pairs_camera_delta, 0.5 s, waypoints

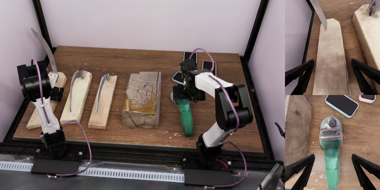R 201 11 1320, -1 31 95, 100 -1 1, 87. L -452 -17 1445, -5 -3 100, 97 22 6, 87. Camera 1045, 0 -71 -70

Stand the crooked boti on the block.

R: position x=+0 y=+0 z=+0 rotation rx=+0.1 ry=+0.0 rz=+0.0 grip=+1 | L: position x=-5 y=+4 z=+8 rotation rx=+0.4 ry=-1.5 rz=+1.0 grip=+1
